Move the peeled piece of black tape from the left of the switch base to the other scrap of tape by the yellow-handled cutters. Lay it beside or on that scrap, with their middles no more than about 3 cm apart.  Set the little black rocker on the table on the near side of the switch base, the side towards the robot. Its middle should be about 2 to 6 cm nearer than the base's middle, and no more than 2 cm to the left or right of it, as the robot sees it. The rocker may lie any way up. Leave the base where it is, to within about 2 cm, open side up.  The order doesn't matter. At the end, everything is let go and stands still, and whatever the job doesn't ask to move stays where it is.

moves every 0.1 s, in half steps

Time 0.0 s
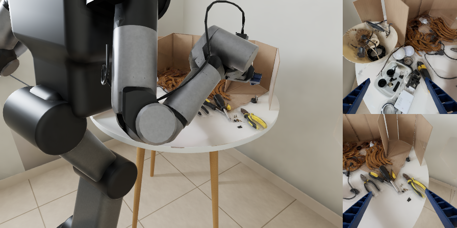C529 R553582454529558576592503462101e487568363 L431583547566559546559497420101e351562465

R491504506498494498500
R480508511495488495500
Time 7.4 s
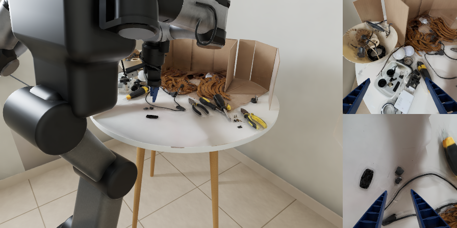C529 R480618495492599508475490596044e528532443 L431583547566559546559497420101e351562465

R496508503495488495500e486480525
R494506503495490495500e484476527
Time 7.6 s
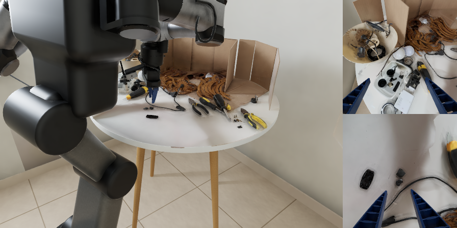C529 R479619495493600506471492595044e527531445 L431583547566559546559497420101e351562465

R499506506497490494500
R496508503495488495500
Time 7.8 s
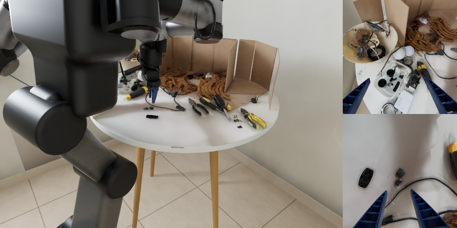C529 R479620495495600504467494594044e525530447 L431583547566559546559497420101e351562465

R496508503495486495500
R496508503495486495500
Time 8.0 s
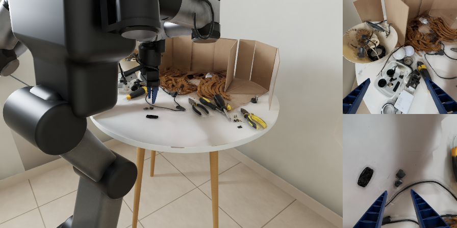C529 R479621496497600503462496592044e523530449 L431583547566559546559497420101e351562465

R498508502495486493500e479480524
R496508503495488493500e478478526
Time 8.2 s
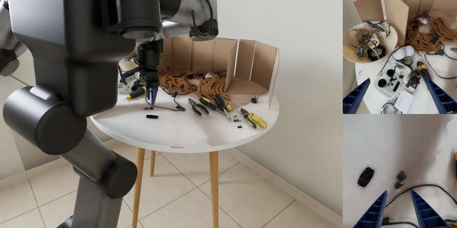C529 R478622496499600500458499591044e521528451 L431583547566559546559497420101e351562465

R501504504499492494500
R500502502
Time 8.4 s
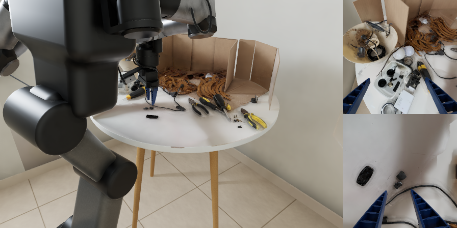C529 R478622496500600500456500590044e520527452 L431583547566559546559497420101e351562465

hold
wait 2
R502502500500496500491
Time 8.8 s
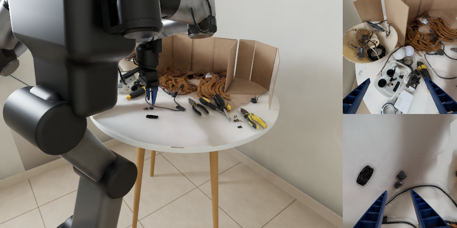C529 R478622496500600500455500589042e520527452 L431583547566559546559497420101e351562465

R502506500500492500491
R502510500500490500495
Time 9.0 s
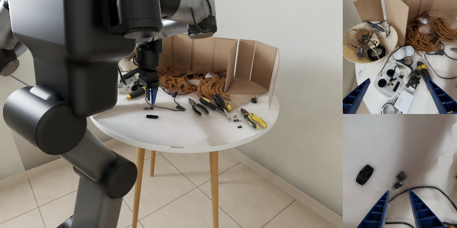C529 R478622496500600500452500588036e520527452 L431583547566559546559497420101e351562465

R504510499500494500500
R502510498500496500500
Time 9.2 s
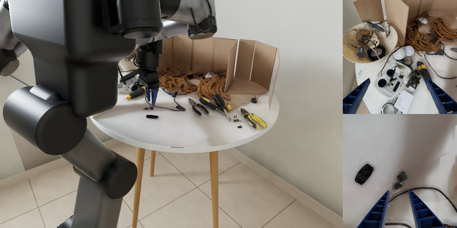C529 R478623496500600500450500587036e520528452 L431583547566559546559497420101e351562465

R502510500500496500500e497492505
R502510500498494500500e497492505
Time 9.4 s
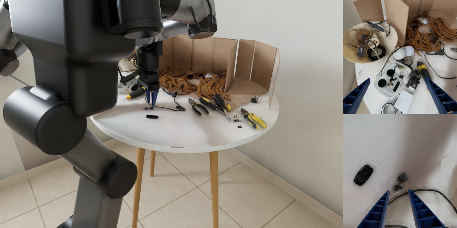C529 R478624496500600500449500586036e520527453 L431583547566559546559497420101e351562465

R504506501
R502508500
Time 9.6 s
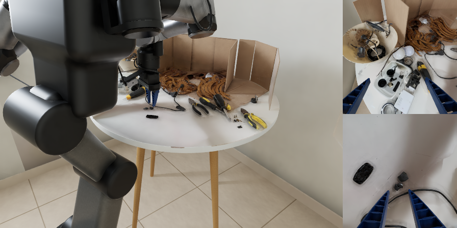C529 R479625496500600500448500585036e519527453 L431583547566559546559497420101e351562465

R500510498
R502512498
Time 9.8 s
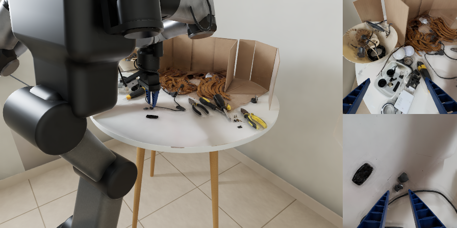C529 R479626496500600500448500585036e519528453 L431583547566559546559497420101e351562465

R502508500
R500508500
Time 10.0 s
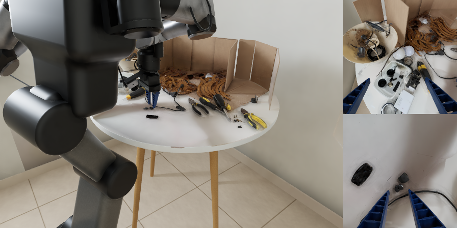C529 R479627496500600500448500585036e519528453 L431583547566559546559497420101e351562465

R500510498
R500512498
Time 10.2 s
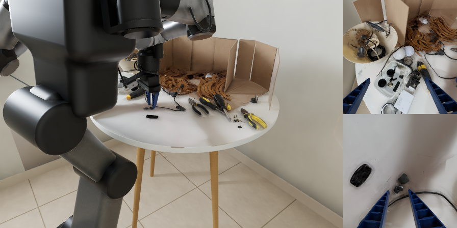C529 R479627496500600500448500585036e519528453 L431583547566559546559497420101e351562465

R502510498
R500508500
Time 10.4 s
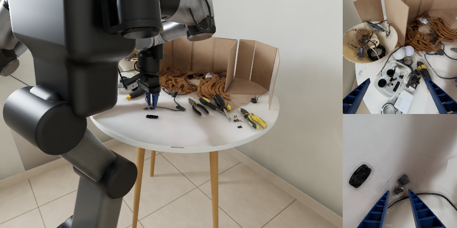C529 R479628496500600500448500585036e519529453 L431583547566559546559497420101e351562465

R500508500
R500508498
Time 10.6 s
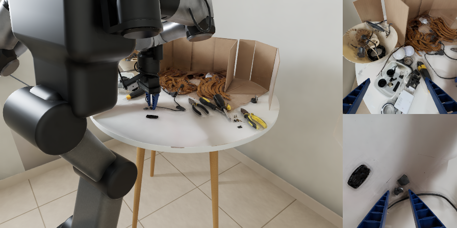C529 R479629496500600500448500585036e518529453 L431583547566559546559497420101e351562465

R502508498
R502508498
